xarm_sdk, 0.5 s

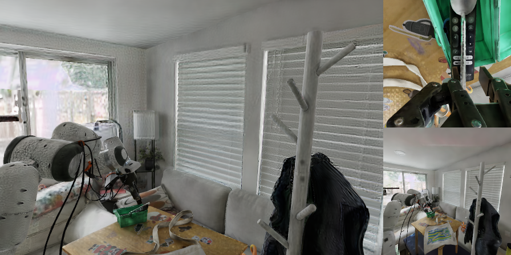R 616 286 106, 34 -18 -92, 50 87 2, 32. Camera -49 -727 631, 71 70 -13, 70 -71 2
arm.set_servo_cartesian([616.0, 285.6, 106.5, 178.9, 22.6, 149.6])
arm.set_gripper_position(308)

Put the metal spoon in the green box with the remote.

arm.set_servo_cartesian([609.8, 287.0, 177.6, 180.0, -0.5, 150.9])
arm.set_gripper_position(850)
